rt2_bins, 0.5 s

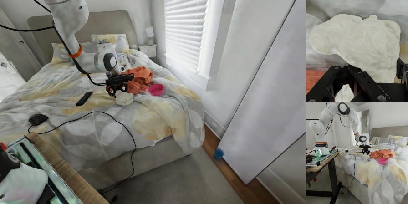R 553 210 30, 0 1 -100, -84 55 1, 55. Camera 125 -371 458, 66 47 -58, 53 -84 -8

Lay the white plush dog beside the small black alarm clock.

0 125 131 162 128 128 129 212
